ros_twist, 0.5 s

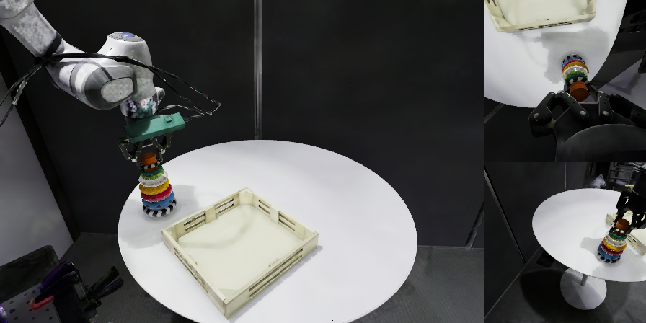R 486 200 175, 7 19 -98, -99 17 -3, 59. Camera 191 -506 568, 60 64 -49, 72 -69 -2

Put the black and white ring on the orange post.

twist: {linear: {x: 0.000, y: 0.000, z: 0.001}, angular: {x: 0.00, y: 0.00, z: 0.00}}
gripper: {position: 0.043}
